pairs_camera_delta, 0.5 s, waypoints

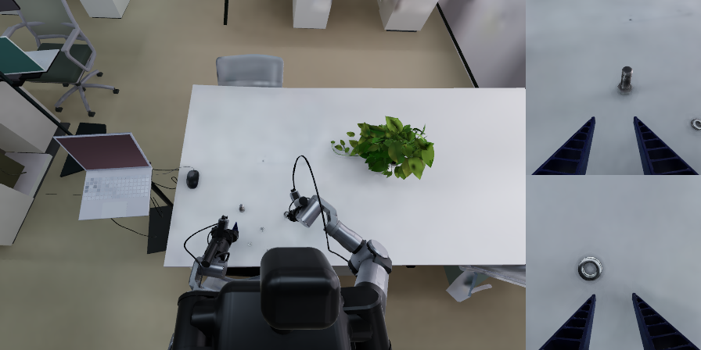R 171 199 1244, -10 16 98, 94 -30 15, 46. L -155 227 1197, 19 -50 84, 97 21 -10, 49. Camera 1256, 1 -45 -89

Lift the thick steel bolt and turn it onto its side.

R: position x=+76 y=+20 z=-74 rotation rx=+31.7 ry=-4.9 rz=+11.8 grip=+1 | L: position x=+33 y=-32 z=+48 rotation rx=+4.5 ry=+3.7 rz=+4.8 grip=-4
